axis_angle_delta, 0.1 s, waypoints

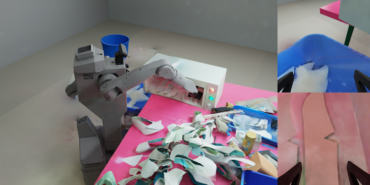R 774 -19 47, 47 53 -71, 75 -66 0, 68. L 249 449 47, 91 19 -36, 20 -98 0, 90. Base. Camera -20 -1708 1315, 13 82 -56, 99 -16 0

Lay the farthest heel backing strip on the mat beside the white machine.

right gripper: 6.9
left position: -0.1 0.0 -0.1; rotation: 0.43 0.76 -0.49 0.7; gripper: 8.9
base: 0.0 0.0 0.0
